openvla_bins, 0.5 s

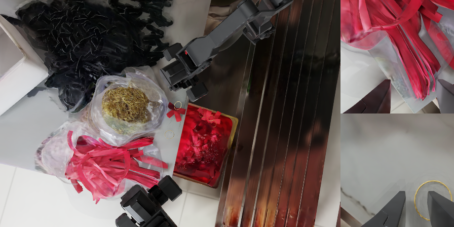R 35 -116 1323, -20 20 96, -50 -86 8, 16. L -73 230 1116, -25 -21 94, 76 -65 6, 31. Camera 1322, 0 -10 -99

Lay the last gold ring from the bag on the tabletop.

127 126 112 128 128 127 140 128 128 128 128 128 128 92
